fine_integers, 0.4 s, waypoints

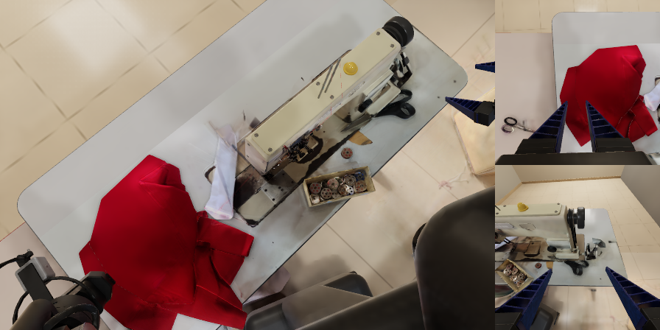R 334 -401 197, 72 34 -60, 40 -91 -3, 103. L 246 424 118, 43 10 -90, 32 -95 6, 38. Camera 160 135 852, 25 -10 -96, -36 -93 0
33427,-40137,19662,-25786,-5220,-12814,10340,24552,42356,11842,-29945,-5164,-7110,3837

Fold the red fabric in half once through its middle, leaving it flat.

33427,-40137,19662,-25786,-5220,-12814,10340,19007,45231,5114,-29369,-8258,-3903,3818
